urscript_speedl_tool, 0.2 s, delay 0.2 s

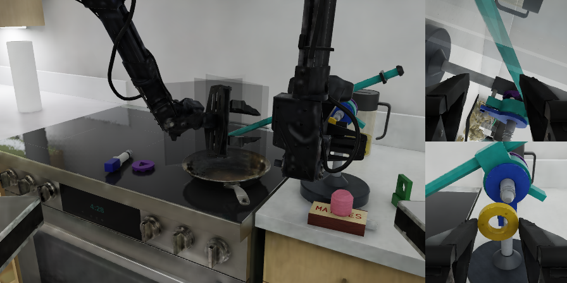R 213 206 671, 42 0 91, 91 1 -42, 36. L 92 237 783, 80 23 55, 5 -94 33, 45. Camera 397, 0 33 94, 100 0 0

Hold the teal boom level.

speedl(in_tool([-0.001, 0.002, 0.003, 0.00, 0.00, 0.00]), a=5) # right
rq_move(181) # right
speedl(in_tool([-0.003, 0.001, 0.000, 0.00, 0.00, 0.00]), a=5) # left
rq_move(103) # left
